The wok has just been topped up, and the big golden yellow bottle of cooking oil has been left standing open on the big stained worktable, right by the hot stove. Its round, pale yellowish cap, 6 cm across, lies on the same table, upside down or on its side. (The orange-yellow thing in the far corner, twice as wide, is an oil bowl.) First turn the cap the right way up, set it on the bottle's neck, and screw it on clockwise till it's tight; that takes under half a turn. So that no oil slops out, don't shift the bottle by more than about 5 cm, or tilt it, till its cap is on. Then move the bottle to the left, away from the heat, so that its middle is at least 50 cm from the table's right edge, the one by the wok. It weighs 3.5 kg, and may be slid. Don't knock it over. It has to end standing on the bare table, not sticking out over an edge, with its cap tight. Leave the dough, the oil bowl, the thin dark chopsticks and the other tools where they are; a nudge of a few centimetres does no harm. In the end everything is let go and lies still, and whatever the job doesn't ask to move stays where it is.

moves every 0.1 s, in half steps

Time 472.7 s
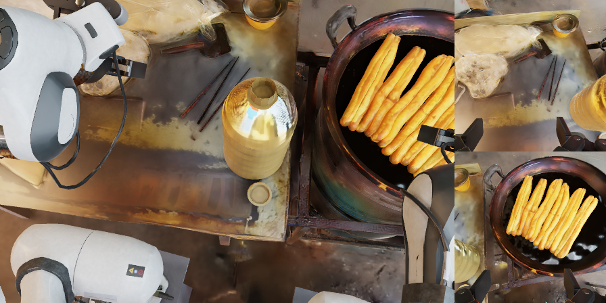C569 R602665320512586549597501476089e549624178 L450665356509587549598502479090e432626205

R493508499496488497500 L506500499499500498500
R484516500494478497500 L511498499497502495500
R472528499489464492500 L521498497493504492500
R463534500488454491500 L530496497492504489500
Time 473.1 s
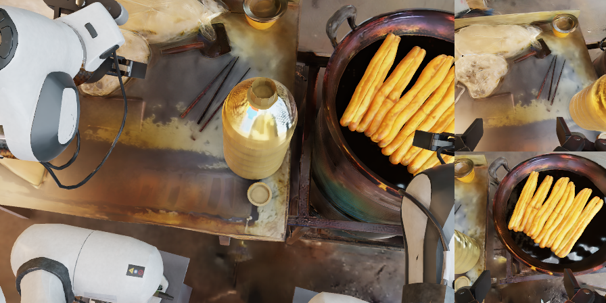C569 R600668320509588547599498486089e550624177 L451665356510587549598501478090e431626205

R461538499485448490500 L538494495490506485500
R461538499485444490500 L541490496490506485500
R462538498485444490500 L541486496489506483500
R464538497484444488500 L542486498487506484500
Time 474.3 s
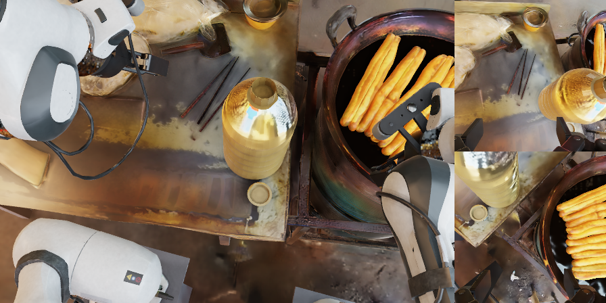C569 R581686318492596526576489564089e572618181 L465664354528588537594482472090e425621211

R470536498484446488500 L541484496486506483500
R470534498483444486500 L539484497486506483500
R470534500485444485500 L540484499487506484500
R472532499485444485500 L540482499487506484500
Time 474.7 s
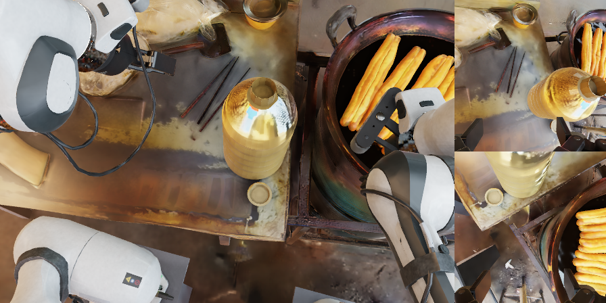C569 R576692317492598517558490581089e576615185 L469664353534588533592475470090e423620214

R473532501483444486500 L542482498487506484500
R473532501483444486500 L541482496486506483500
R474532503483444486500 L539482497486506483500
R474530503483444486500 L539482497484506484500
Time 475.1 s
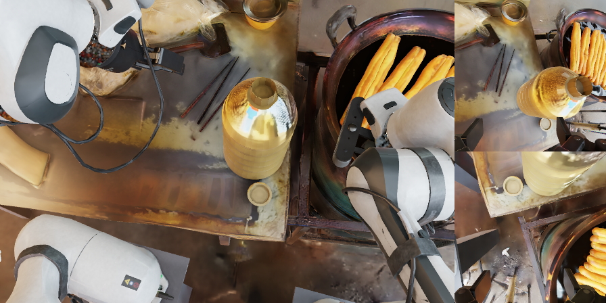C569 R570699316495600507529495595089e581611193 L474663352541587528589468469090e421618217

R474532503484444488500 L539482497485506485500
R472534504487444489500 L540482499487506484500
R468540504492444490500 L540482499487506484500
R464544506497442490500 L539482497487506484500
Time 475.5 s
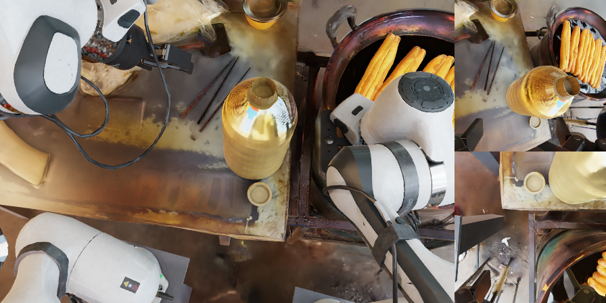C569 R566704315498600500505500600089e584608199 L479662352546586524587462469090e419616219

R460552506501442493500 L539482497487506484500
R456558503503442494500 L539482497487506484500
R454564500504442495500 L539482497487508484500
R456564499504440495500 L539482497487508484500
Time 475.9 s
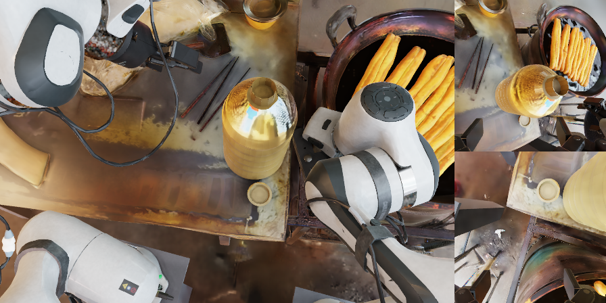C569 R558713315501600500473501596089e586606205 L484661351552583519583455469090e418615223

R456564499505440497500 L539480497487508484500
R456562499505440497500 L539480497487508484500
R456564499505440497500 L539480497487508484500
R453564498504440495500 L539482497487508484500
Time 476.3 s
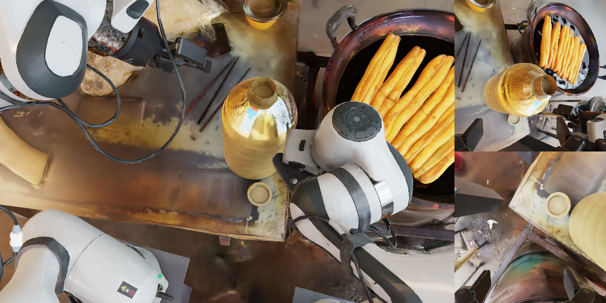C569 R551722314502600502446499584089e587604211 L489660350558581514580448469090e416613226

R453564498504442495500 L540482499487508484500
R453564498503442496500 L538482499487508484500
R454566500503442496500e491480576 L538480499487510484500
R455566502503440496500 L538480498489510483500
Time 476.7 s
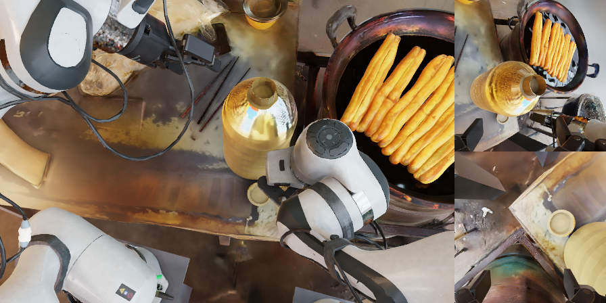C569 R544731313503600504425499566089e586601220 L493660350563577508576442470090e415612229

R456566503503440496500 L538480499490510485500
R455566504503440496500 L538480498490510485500
R453574510504442495500 L538480498490510485500
R450580513506444494500 L536480499490510485500
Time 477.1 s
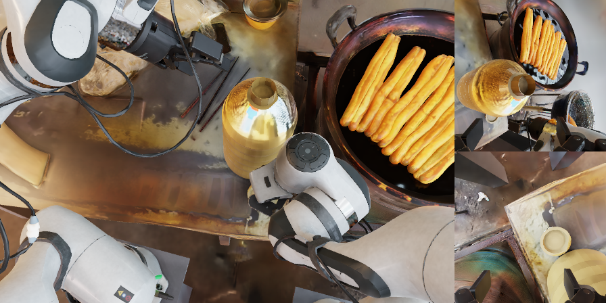C569 R538739313503600507410499544089e582599230 L498659349567574504572437471090e414610232

R463568511504458495500 L528482501492508489500
R465568515504464495500 L526484502492508489500
R468562520507466496500 L523482501493508488500
R467554527508468498500 L523482501494508489500
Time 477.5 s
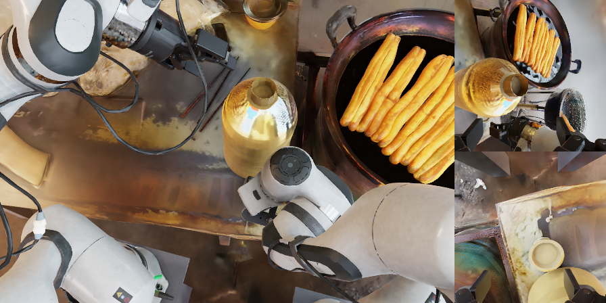C569 R532751314502599510403500524089e570597244 L501659349570571500569433472090e414609235

R471550525507472496500 L521484500494508489500
R476538522505478497500 L516484500495506491500
R478530521505482497500 L516484500496506493500
R478524519504484498500 L514484501496506493500
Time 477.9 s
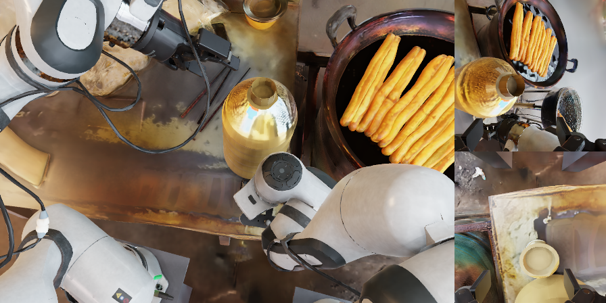C569 R529757316502599512401500514089e562599253 L502658349571570499567431472090e414609236

R480520518504488498500 L514482501496506493500
R481518515504488500500 L513484502496506493500
R481518515504488500500 L513484502496506493500
R482518512504490500500 L513484502496506493500
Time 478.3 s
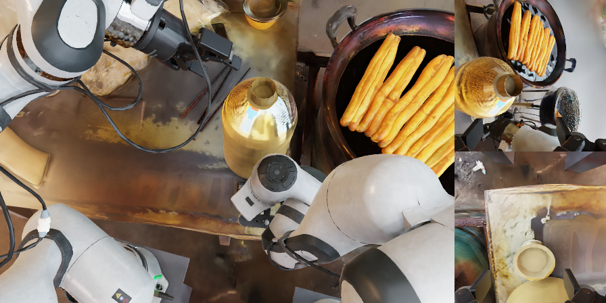C569 R527759317502599513400501508089e558600256 L503658348572570498566431472090e414609237

R483518514503492501500 L513484502496506493500
R486514512 L513484502496506493500
R488508511 L511484503497504495500
R489504508 L511486503497504495500
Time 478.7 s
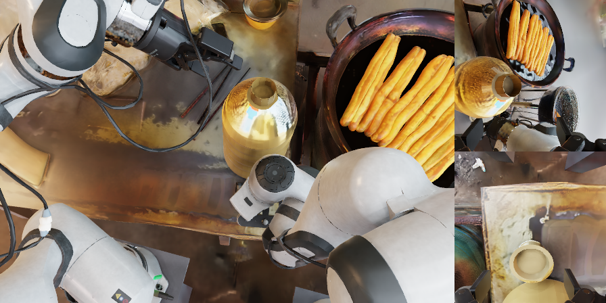C569 R527761318502599514400501506089e555601259 L504658348572569497566430472090e414609237

R490500508 L508486502497504495500
R489498506 L508486502497504495500
R489498506 L506488503498504496500
R491500505 L505492504
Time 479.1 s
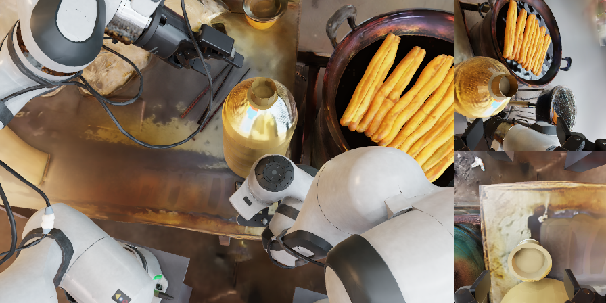C569 R526761319501599514400501505089e555601260 L504657349574568496564428472090e414608238

R495500503 L504496503
hold
hold
hold
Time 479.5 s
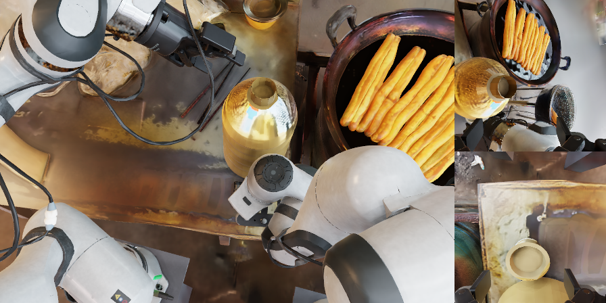C569 R525761319501599515400501504089e555601260 L505656349574567495564428472090e414607240

hold
hold
hold
hold
hold
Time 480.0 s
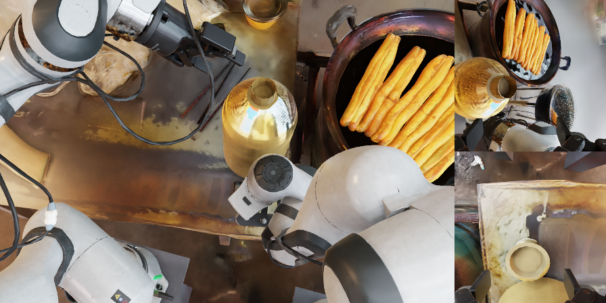C569 R525761319501599515400500505089e554601260 L505656349574567495564428472090e414607240

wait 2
R499520503
R501538506
R504540507
R505546509
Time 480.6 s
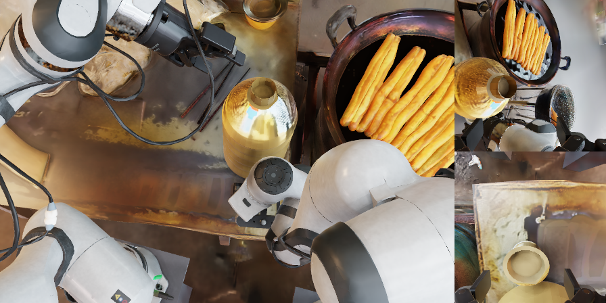C569 R525765319500599515400500505089e551603264 L505656349574567495564428472090e414607240

R504544511
R502540512
R503534510
R505528509
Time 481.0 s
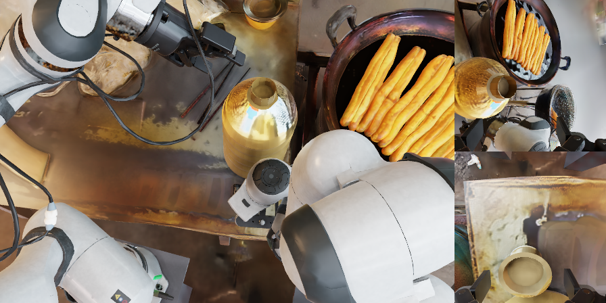C569 R525770320501599514400500505089e544607269 L505656349574567495564428472090e414607240

R505522509
R505520509
R505518509
R504516507
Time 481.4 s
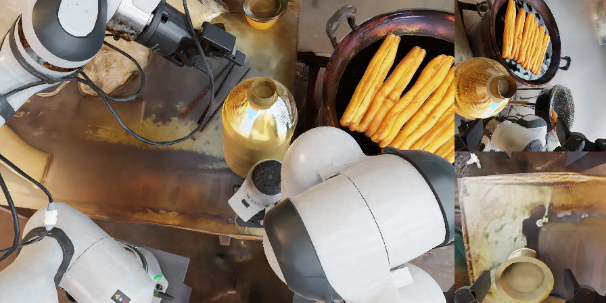C569 R525773320501599514400500505089e540610272 L505656349574567495564428472090e414607239

R506512506
R505506504
R505502504
R505500504
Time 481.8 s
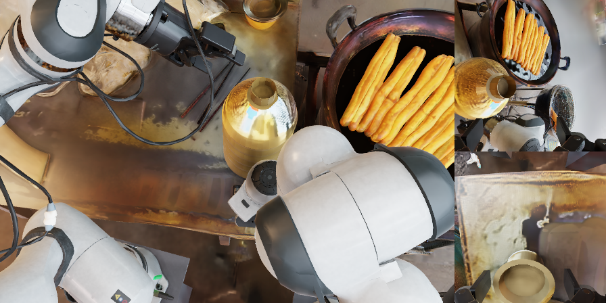C569 R525775320501599514400500505089e539611273 L505656349574567495564428472090e414608239

R505498504
R504498503
R504498503
hold
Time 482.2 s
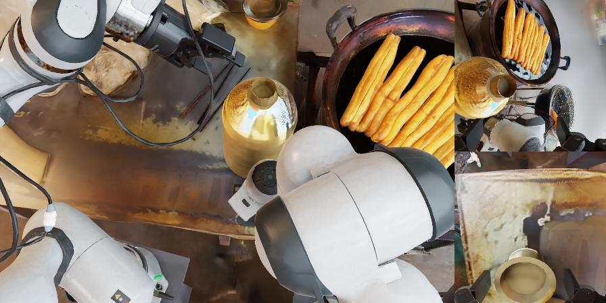C569 R525775321501599515400501505089e539611273 L505656349574567495564428472090e414608239

hold
hold
hold
R499500498500500500460
R499500498500500500460
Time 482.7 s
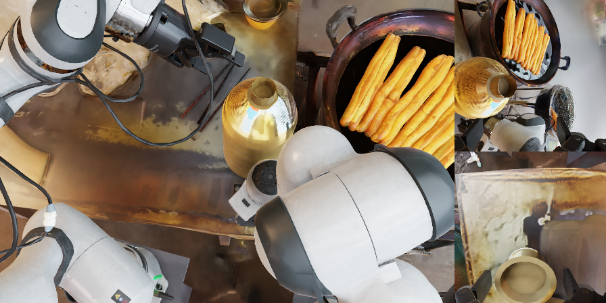C569 R525774321501599515400501505079e538611273 L505656349574567495564428472090e414608239

R499500498500500500460
R502500499500500500460
R502500499500500500460
R502500499500500500460
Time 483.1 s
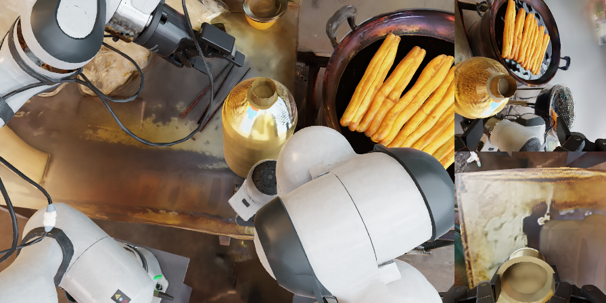C569 R525774321501599515400500505060e538611273 L505656349574567495564428472090e414608239

R501500497500500500460
hold
hold
hold
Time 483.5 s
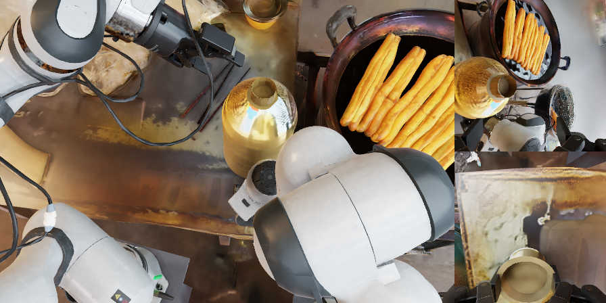C569 R525774321501599515400501504060e539610272 L505656349574567495564428472090e414608239

hold
R498474492
R496448489500502500490
R487420480497516504490
R475396475496528509490
R476392477497530511490
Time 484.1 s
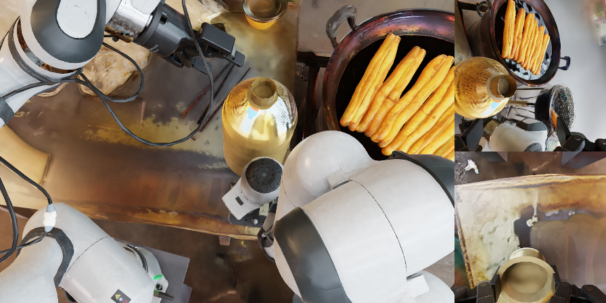C569 R522769320501599513401499514060e545606268 L505656349574567495564428472090e414608239

R481382474497530511490
R486382471497534511490
R486398471498528508490
R485396472497530511490
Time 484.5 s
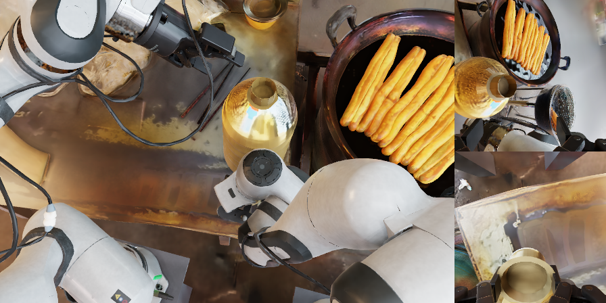C569 R518756317499599511405495530060e556600254 L505656349574567495564428472090e414608239

R484394475497534511490
R486406478497532511490
R483398482493530517490
R483392482491530525490
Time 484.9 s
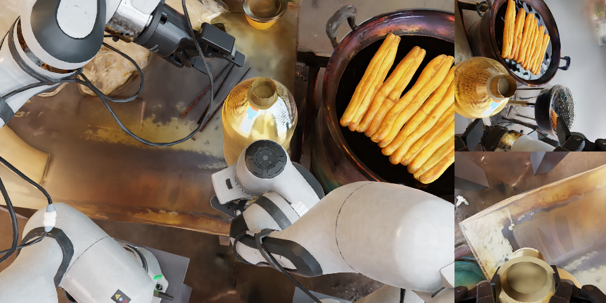C569 R515745316495599509411491546060e566597243 L505656349574567495564428472090e414608239

R490410485494522522490
R494404489491516530490
R495400491489512538490
R498390496486512546490
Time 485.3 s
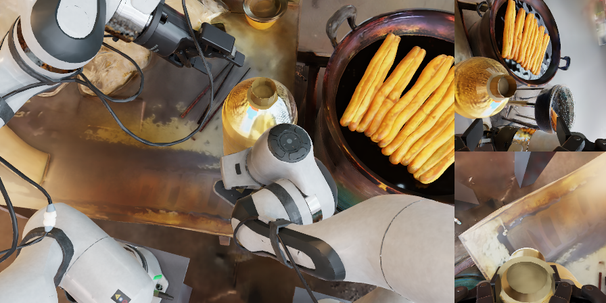C569 R515735316483598505419483556060e577598235 L505656349574567495564428472090e414608239

R500380500486512553490
R499374503485512556490
R496368505486512558490
R493364508488512557490
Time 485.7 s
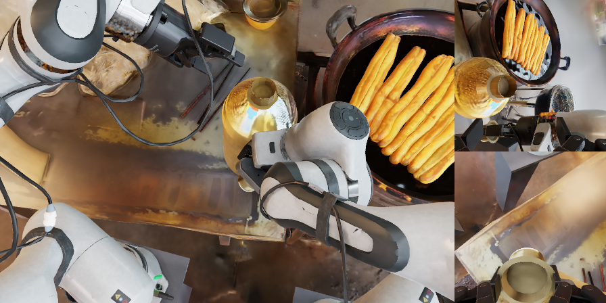C569 R517722318460592500431470565060e593602228 L505656349574567495564428472090e414608239

R493362513488512557490
R493364517488512557490
R497364520488512557490e573548451
R499364523488512557490e567546459
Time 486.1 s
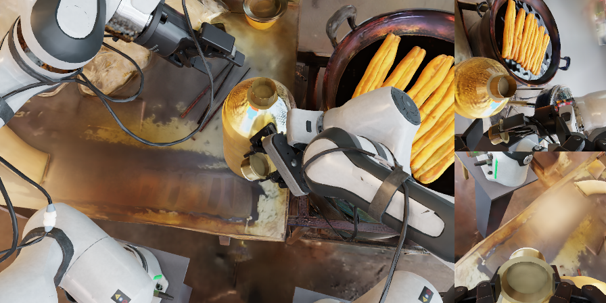C569 R517709320441580498444461573060e603607222 L505656349574567495564428472090e414608239

R504366528490512556490
R508368532490514556490
R511370533490514556490
R510376531490510556490 L504498500501500497500
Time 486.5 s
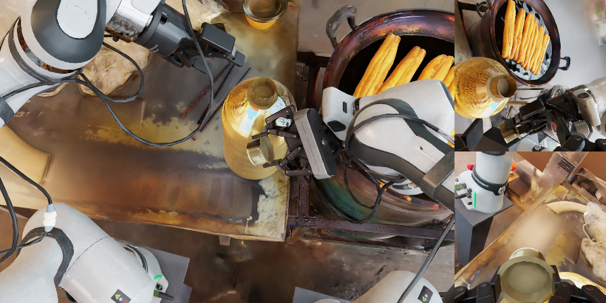C569 R519696324423563498462456581060e610611220 L505656349574567495564428472090e414608239

R511382528488508557490 L510498497499500494500
R512388530488508557490 L521496493499500489500
R516390533489508559490 L531492490498500483500
R516392534489508559490 L541490487499502478500
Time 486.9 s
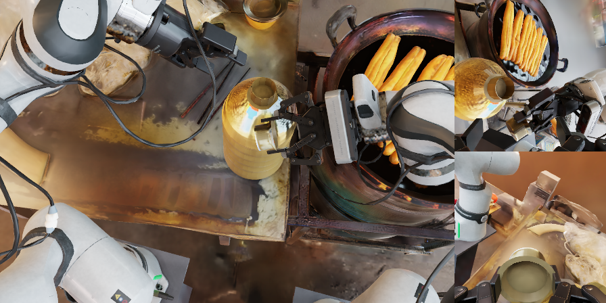C569 R521685329408539498481458589060e617616222 L506656349576565496562426473090e414608239

R519390535489508559490 L543488483501502477500
R523388538489508559490 L545488482500504475500
R526388538490508558490 L544486480500504475500
R529388541491508559490 L542484481500504475500
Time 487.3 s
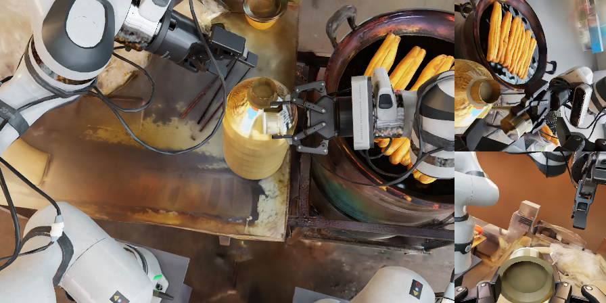C569 R524676334401515501495465593060e624621226 L512655347581558495555421474090e412608239

R532388542491510559490 L541484484500504475500
R533388544491510559490 L541484484500504475500
R535388543490510560490 L540484485499504473500
R535394538494510556490 L540484485499502473500
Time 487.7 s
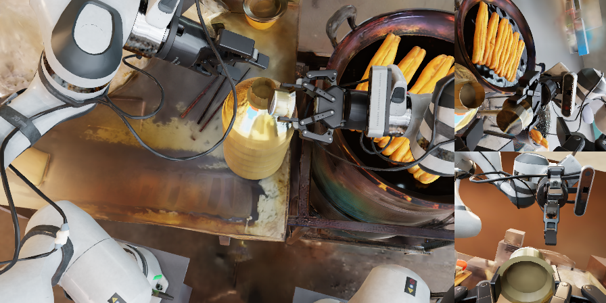C569 R526668339401492506508475596060e630628230 L518654346586550495548416474090e410609240

R534400534496508550490e558586502 L539484483499502473500
R530416522501506536490 L547494486500502479500
R527426515505504527490 L552504487500504484500
R522436511508504519490 L543506490500504488500
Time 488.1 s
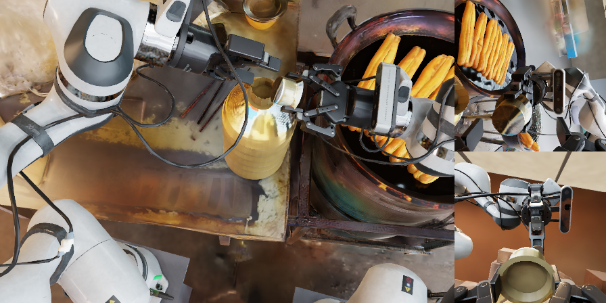C569 R528663342403479509513480597060e635634231 L524654344590544495541413474090e409609242

R520442512508504514490 L542510493501504493500
R519448510508504511490 L540510499501502493500
R519450510508504510490 L542512502
R515454507508502510490 L540514503
